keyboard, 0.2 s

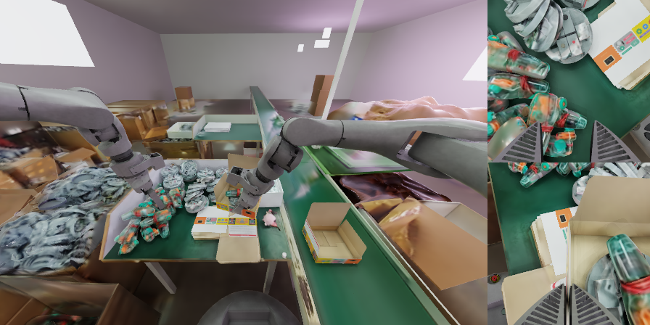R -36 476 383, -39 90 20, 31 -7 95, 5. L -367 461 411, 5 99 11, 77 3 -64, 58. Base. Camera 653, 0 54 84, 100 0 0

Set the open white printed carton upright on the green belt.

R> d13 r8 w10 e2 x2 L> z2
